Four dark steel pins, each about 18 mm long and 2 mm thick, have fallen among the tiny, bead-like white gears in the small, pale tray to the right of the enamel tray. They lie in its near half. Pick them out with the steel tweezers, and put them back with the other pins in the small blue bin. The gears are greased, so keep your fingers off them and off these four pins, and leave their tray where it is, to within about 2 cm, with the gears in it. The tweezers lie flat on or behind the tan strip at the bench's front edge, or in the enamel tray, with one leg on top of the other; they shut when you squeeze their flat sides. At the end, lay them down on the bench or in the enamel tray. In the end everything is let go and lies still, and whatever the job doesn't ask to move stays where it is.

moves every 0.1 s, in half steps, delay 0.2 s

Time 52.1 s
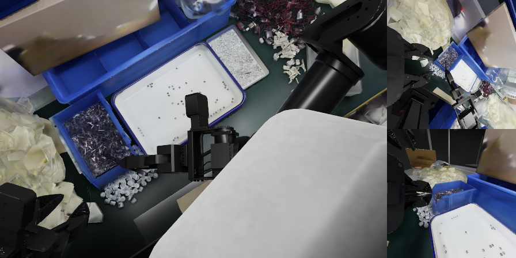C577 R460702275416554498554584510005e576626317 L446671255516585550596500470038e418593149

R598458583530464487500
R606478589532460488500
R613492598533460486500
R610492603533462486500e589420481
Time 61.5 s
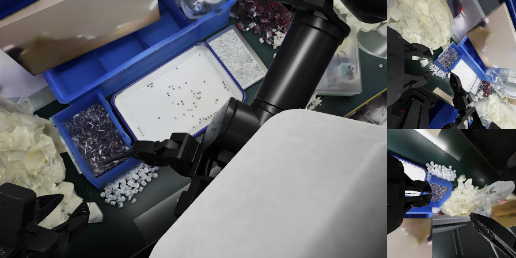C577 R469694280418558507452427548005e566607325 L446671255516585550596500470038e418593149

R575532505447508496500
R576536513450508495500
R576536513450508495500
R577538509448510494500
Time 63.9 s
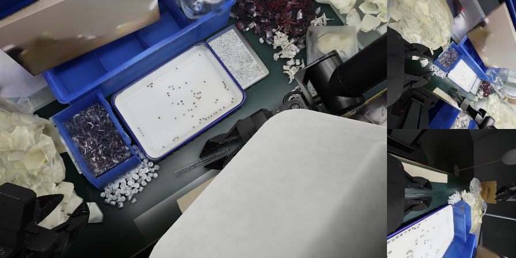C577 R506723279420546463458500591021e599622316 L446671255516585550596500470038e418593149

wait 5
R500486500
R500472500
R519448499500500500509
R537430496498500499509
R544432495498500499514
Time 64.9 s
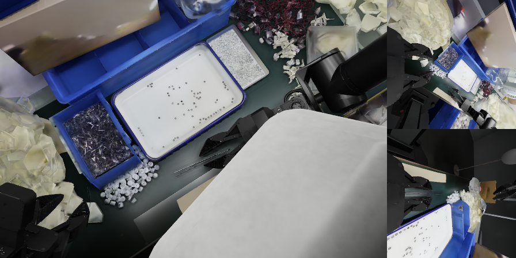C577 R507717279420547463458499591023e603617317 L446671255516585550596500470038e418593149

R542442494499500502510
R532462495500500500509
R521476496500500500505
R506486497
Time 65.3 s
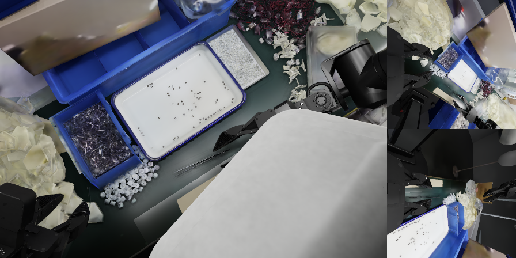C577 R516706278420547463458500591037e613609315 L446671255516585550596500470039e418593149

R504496497
R502498497
hold
hold
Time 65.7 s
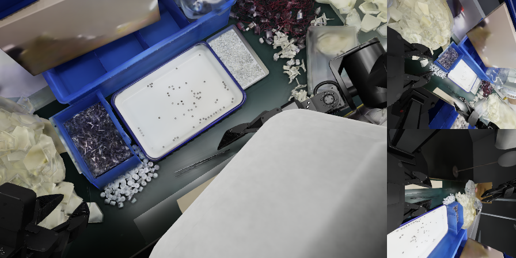C577 R516705278419547463458500591040e616607314 L446671255516585550596500470039e418593149

hold
hold
hold
hold
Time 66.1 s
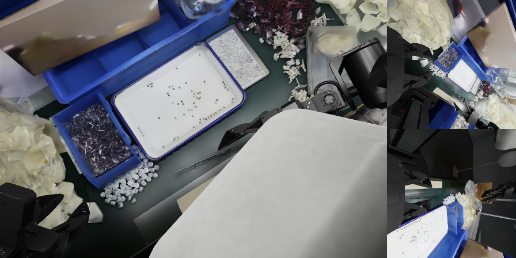C577 R517705278420547463458500591040e616607314 L446671255516585550596500470039e418593149

hold
hold
hold
hold
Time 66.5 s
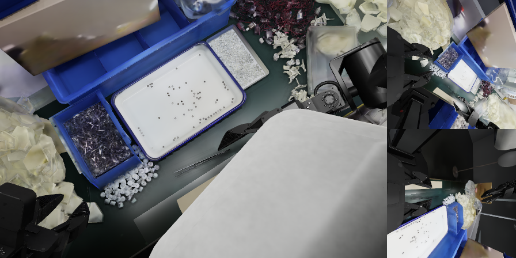C577 R517705278420546463458500591040e616607314 L446671255516585550596500470039e418593149

hold
hold
hold
hold
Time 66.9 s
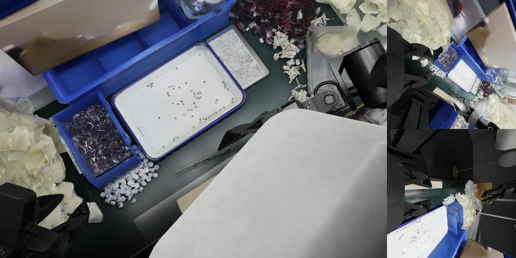C577 R517705278420546463458500591040e616607314 L446671255516585550596500470039e418593149

done
